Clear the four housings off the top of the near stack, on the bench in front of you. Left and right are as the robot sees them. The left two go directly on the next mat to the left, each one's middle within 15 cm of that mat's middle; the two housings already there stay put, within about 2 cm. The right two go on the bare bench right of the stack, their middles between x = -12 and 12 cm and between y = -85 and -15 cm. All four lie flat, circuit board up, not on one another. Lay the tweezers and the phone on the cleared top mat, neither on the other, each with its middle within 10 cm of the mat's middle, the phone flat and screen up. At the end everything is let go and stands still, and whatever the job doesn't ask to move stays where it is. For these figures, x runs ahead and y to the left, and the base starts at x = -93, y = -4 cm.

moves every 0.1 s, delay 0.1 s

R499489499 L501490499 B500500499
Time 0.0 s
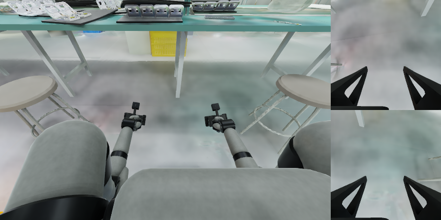C547 R587663381512567574598480503089e577608264 L453662382492566574599516496089e458608264

R496481496 L501479497
R495465494498500502500 L502460497499500499500
R495455491497501503500 L500450494
R494450491498501502500 L500444493499499499500
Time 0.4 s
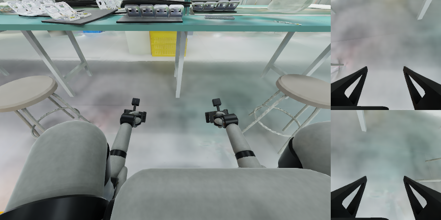C547 R584648381510567573598482503089e578608263 L456648381495568574599513495089e457608264

R496450490498501502500 L498445492
R496450490498501502500 L499445493499499500500
R496447492498501502500e498496511 L501443494499499499500e501495513
R494445494e497494517 L500439496e501493518
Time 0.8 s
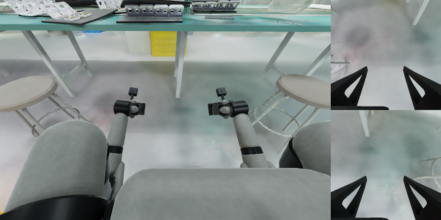C547 R582627376509570571599484503089e579607265 L455627377494570571599512497089e456607266

R493444495499501502500 L503440497500500499500
R492444495499501503500 L504441496499500498500
R492444495499501504500 L504439496500500498500
R491445496502498504500 L505440497502502497500
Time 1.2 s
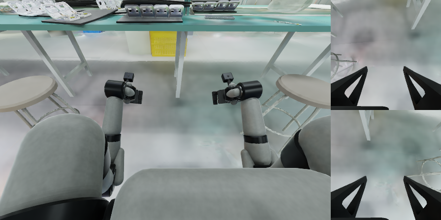C547 R579605375507570571599488502089e580602272 L458605375497571570600508496089e455601273

R499465495498501501500 L498461497499499501500
R502462496500500499500 L494462497501500502500
R498475495498500501500 L500473495497499500500
R498486495496501500500 L501483496
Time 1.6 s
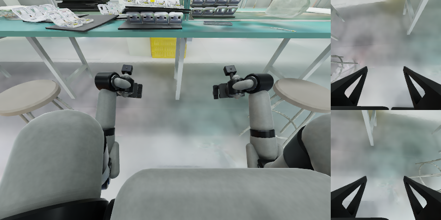C546 R575593376506569572599489503089e579594276 L455593377498570571600508495089e450594278

R498477495498500501500 L500472495499500500500
R496478494496501501500 L501474495498499500500
R494465495501499502500 L501461496502502500500
R497474495499500501500 L499471496500500500500
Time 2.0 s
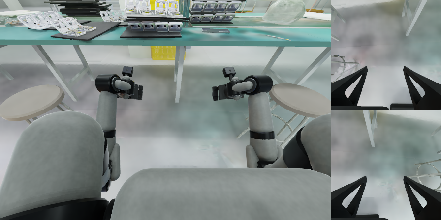C545 R575594374506570571599489502089e579595274 L456595375498571571600507495089e450594276

R497486495495502501500 L500481496496498500500
R498477495498500502500 L500472496499500500500
R496479494498500501500 L501475496499500500500
R496485495496502500500 L501481497497499500500
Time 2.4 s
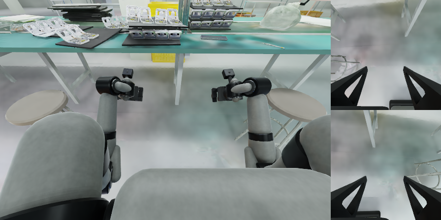C545 R574598372504571571600491503089e578598273 L456599373498571570600506496089e451598273

R499474496499501501500 L499471496500500500500
R495479495498500502500 L502474495497499500500
R497486495496501501500 L502482497
R498475495499500501500 L501472496499500499500
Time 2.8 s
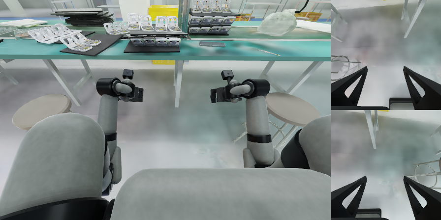C546 R577600370505572570600491502089e580598270 L459601371497572569600507498089e455598271

R495477494496501501500 L502474495497500499500
R495465495501499502500 L501460496502501500500
R496475495498500502500 L499470496500500500500
R497485495495502501500 L499482496496498501500
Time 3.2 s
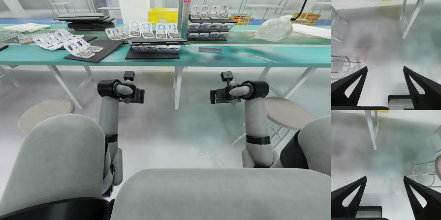C546 R572598372503571571600492503089e576597272 L458598373500571570600505496089e453597273

R497477495498500501500 L499473495499500500500
R496478494498500501500 L501474495496499499500
R497485495495502500500 L501481497497499500500
R497475495498500501500 L498471496499499500500
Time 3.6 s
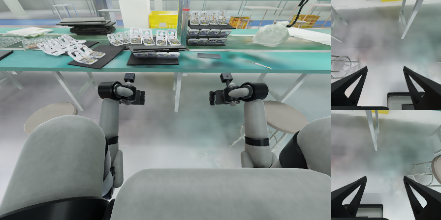C546 R574602370505572569600492501089e576599270 L459603371499574568600504497089e455598272

R495477495498500502500 L502473495497499500500
R497485496496501501500 L502482497
R498475495498501501500 L499471495499500500500
R496476494497501501500 L502474495498500499500
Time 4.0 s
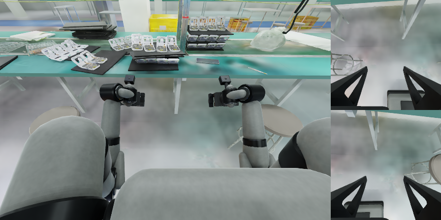C546 R572606368504574568600494501089e574601269 L459607369500575566600503497089e455601270

R495464495501499502500 L501461496502501500500
R496476495498500501500 L499471496499499501500
R496485495495502500500 L500482496496498500500
R498477494498501501500 L499472495499500500500
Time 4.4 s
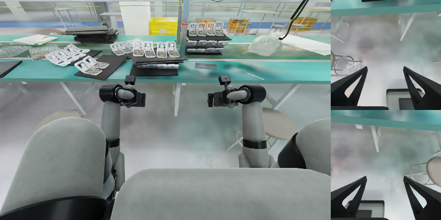C547 R567610366503573568600494502089e571605266 L455611366499574567600503499089e452605266

R495478494498500502500 L501474495497500500500
R496485495495501501500 L501481497
R497475495498500501500 L499471496499500500500
R496475495496501501500 L501474495497499500500
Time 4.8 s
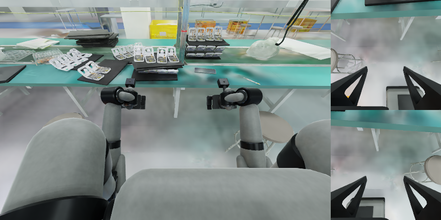C546 R569610366502575567600496502089e573604266 L459612365500576565600502499089e456603266

R495464495501499502500 L502461496502501499500
R496475494498500502500 L500471496499500500500
R497484495495502501500 L500482496496498501500
R497477494498501501500 L499472495499499500500
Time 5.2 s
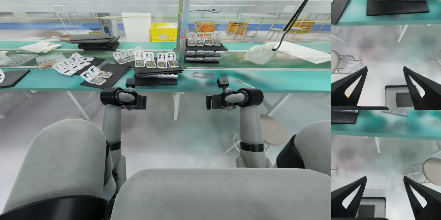C546 R566607368501574567600497502089e570602268 L458608368501575566600501498089e455602268

R495477494498500501500 L503474495497500499500
R497484495495501500500 L501481497
R496476495498500501500 L499472496499499500500
R496475495496501501500 L501473496498499500500
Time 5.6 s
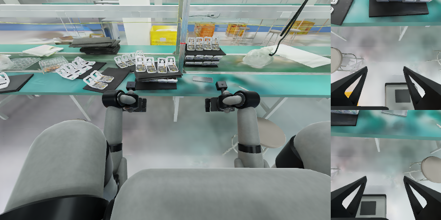C545 R565609368501576565600497501089e569601269 L459611367500577564600500499089e456601268

R495465495501500502500 L502461496502501499500
R496477494498500502500 L500471496497499500500
R497485495495501501500 L500483497497499501500
R497487495494502501500 L498485496496499501500
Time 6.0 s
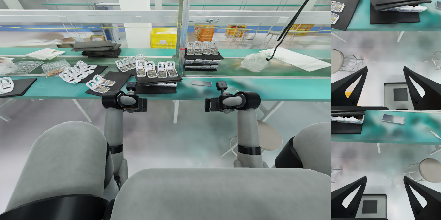C546 R566612367501576565600499500089e569604267 L461613367501577564600500499089e458603267

R495479494496501501500 L502477495
R497483495 L501480497
R498492497 L500490498
R498500497 L501497498e503497501
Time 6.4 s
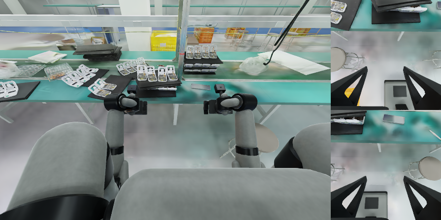C546 R564615365501577564600499499089e566605265 L460616365501578563600499499089e457605266

R499503497 Le503501502
R499503497 L503499499
R499503497 L503498499
R499502498 L500498499
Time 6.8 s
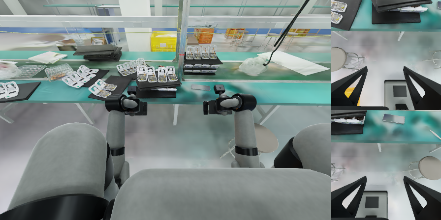C546 R564617364501578563600500499089e566606265 L460618365501578562600499499089e457605265

R500501499 L500498499
hold
hold
hold
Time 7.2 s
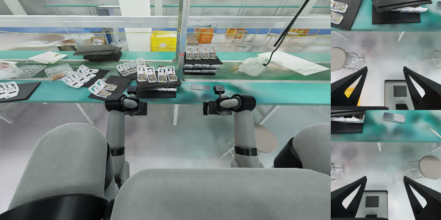C546 R564617364501578562600500499089e565606265 L460618365501578562600500499089e457606265

hold
hold
B505500500
B510500499
B515501500
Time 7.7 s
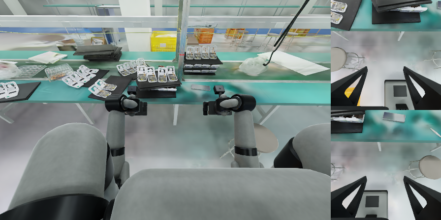C546 R564617365501578562600500499089e565606266 L460618365501578562600500499089e457606266

B518501500
B519501500
B519501500
B519501500
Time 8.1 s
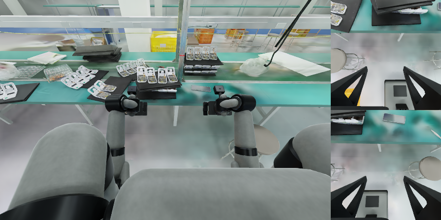C546 R564616366501578562600500500089e566605267 L460617366501578562600500499089e458605267

B519501500
B519501500
B519501500
B519501500
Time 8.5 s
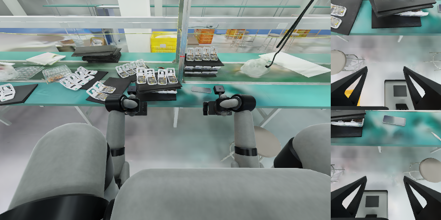C546 R569619361501578562600500499089e570608262 L464620362501578562600500499089e462607262

B519501500
B519501500
B519501500
B519502500
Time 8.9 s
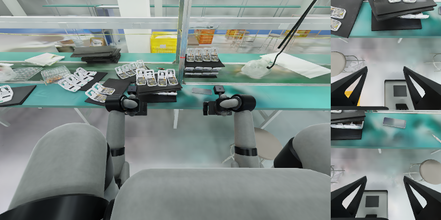C546 R564619365501578562600500499089e566607266 L460620366501578562600500499089e458607266

B519502500
B519502500
B519501500
B519501500
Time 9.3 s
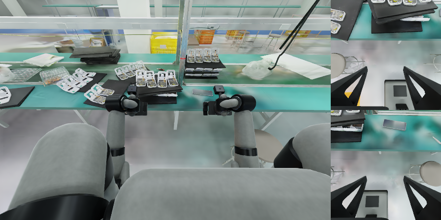C546 R568622367500578562600500500089e571611268 L464623366500578562600500500089e462610266

B519501500
B519501500
B519502500
B519502500
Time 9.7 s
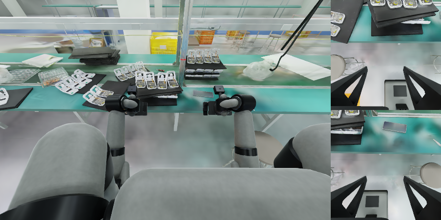C546 R564620367501578562600500498089e565609268 L460621369501578562600500498089e457609269

B519502500
B519501500
B519501500
B519501500
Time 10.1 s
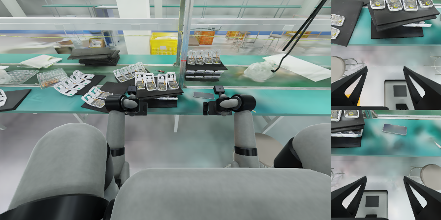C546 R567617363500578562600500500089e570605264 L463617362500578562600500500089e461605263

B519501500
B519501500
B519502500
B519502500
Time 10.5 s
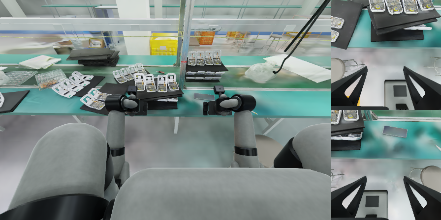C546 R567618366500578562600500500089e569607267 L463619366500578562600500500089e461606266

B519502500
B519501500
B519501500
B519501500
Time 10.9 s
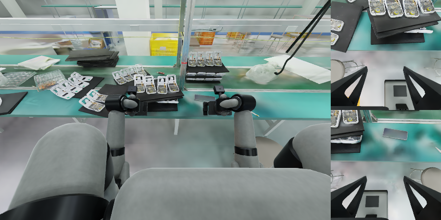C546 R565619365500578562600500500089e568607266 L461619364500578562600500500089e460607264

B519501500
B519502500
B519502500
B519502500
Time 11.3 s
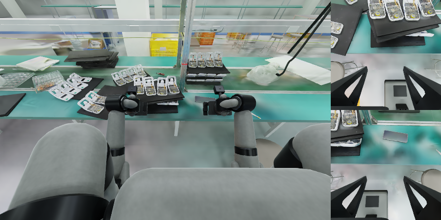C546 R564617364501578562600500499089e566605265 L460618365501578562600500499089e458605265

B519501500
B519501500
B519501500
B519501500
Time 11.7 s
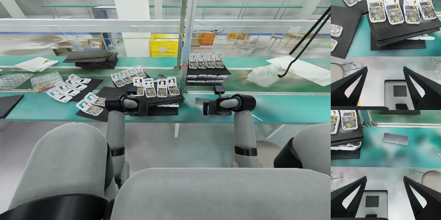C546 R564617363501578562600500500089e566606264 L460618363501578562600500499089e458605263

B519501500
B519502500
B519502500
B519502500
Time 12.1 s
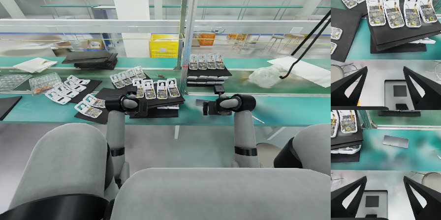C546 R561615363501578562600500499089e563604264 L457616364501578562600500499089e455604264

B519501500
B519501500
B519501500
B519501500
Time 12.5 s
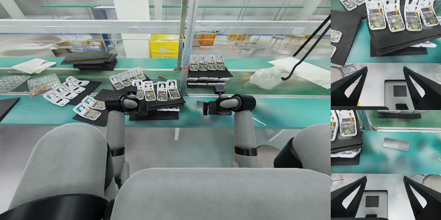C546 R562620367500578562600500501089e565609268 L458621366500578562600500500089e457609266

B519502500
B519502500
B519502500
B519501500
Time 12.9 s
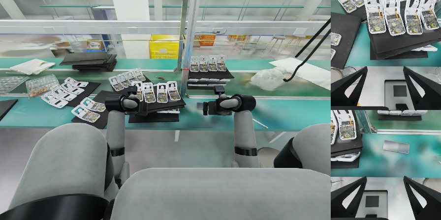C546 R565620364500578562600500500089e568608265 L461620364500578562600500500089e460608264

B519501500
B519501500
B519501500
B519501500
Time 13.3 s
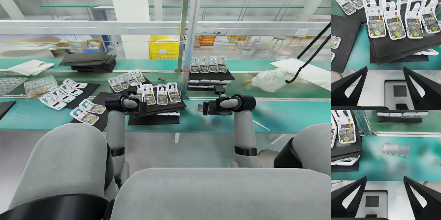C546 R565617364501578562600500499089e567605265 L461617365501578562600500499089e459605265

B519502500
B519502500
B519502500
B519502500
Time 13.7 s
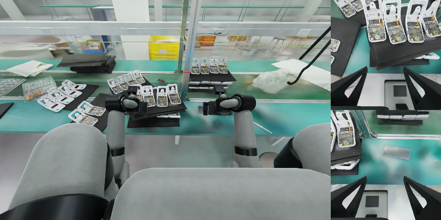C546 R564616365500578562600500500089e567605266 L460617365500578562600500500089e459604265

B519501500
B519501500
B519501500
B519501500
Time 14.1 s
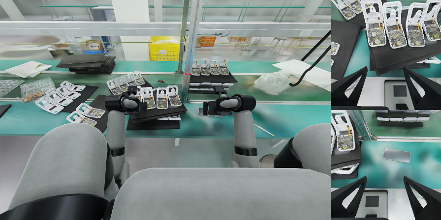C546 R564622363500578562600500500089e567611264 L460623363500578562600500500089e458611263

B519501500
B519502500
B519502500
B519502500
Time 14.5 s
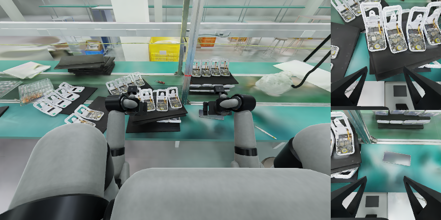C546 R564618362500578562600500500089e566607263 L459619362500578562600500500089e458606263

B519501500
B519501500
B519501500
B519501500
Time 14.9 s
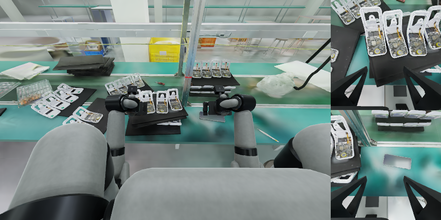C546 R564616363501578562600500500089e566605264 L460617363501578562600500499089e458604264

B519501500
B519502500
B519502500
B519502500
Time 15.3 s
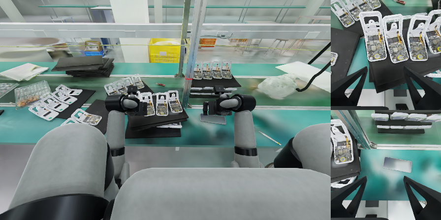C546 R567618364501578562600500499089e568606265 L462619365501578562600500499089e460606266

B519501500
B519501500
B519501500
B519501500
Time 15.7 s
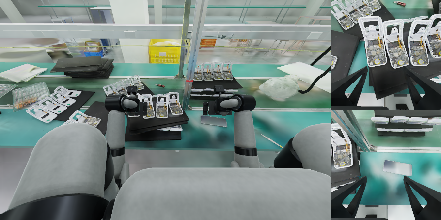C546 R568617369500578562600500500089e570606270 L464618369500578562600500499089e462606269

B519502500
B519502500
B519502500
B519501500
